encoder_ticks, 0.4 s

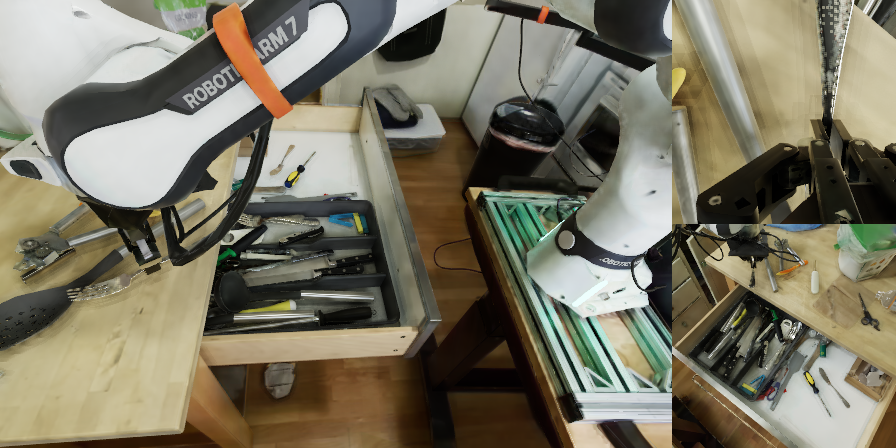R joints 8 44 -3 -78 5 126 -36, 748 82 31, 6 5 -100, -62 78 0, 7. Camera 499 358 457, -6 -66 -75, -100 0 7
2139,2550,2010,1160,2109,3478,1634,7

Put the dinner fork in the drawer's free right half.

2094,2426,2009,1055,2109,3439,1550,0
